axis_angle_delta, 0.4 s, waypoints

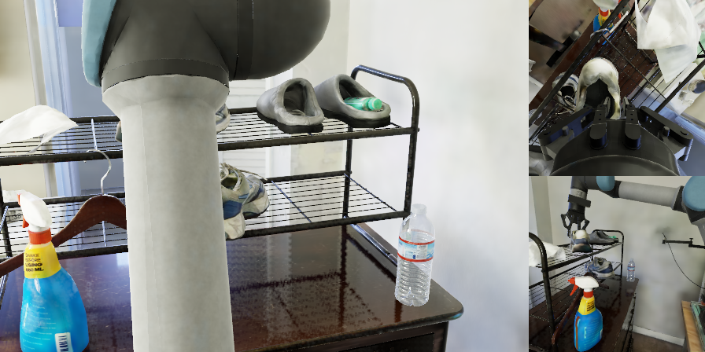R 717 144 391, 11 13 -99, 69 70 17, 27. Camera -365 162 588, 92 -21 -32, -22 -98 0

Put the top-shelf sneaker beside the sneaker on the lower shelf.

position: -0.1 0.0 0.1; rotation: -0.72 -0.68 -0.08 28.3; gripper: 2.8
